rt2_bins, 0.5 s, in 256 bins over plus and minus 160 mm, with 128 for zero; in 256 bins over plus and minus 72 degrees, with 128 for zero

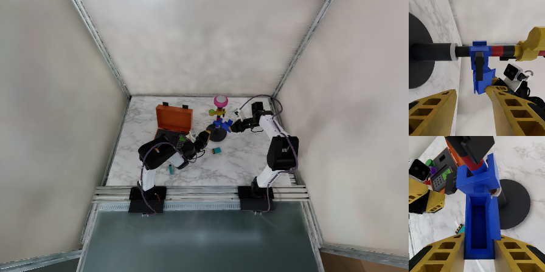R 356 -173 158, 18 74 -64, 73 -54 -42, 27. L 320 -39 137, 77 -64 -1, 0 -2 100, 38. Camera -172 13 969, 50 -2 -87, -1 -100 2

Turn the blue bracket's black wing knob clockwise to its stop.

0 128 128 128 128 128 128 255 128 128 128 128 128 128 152
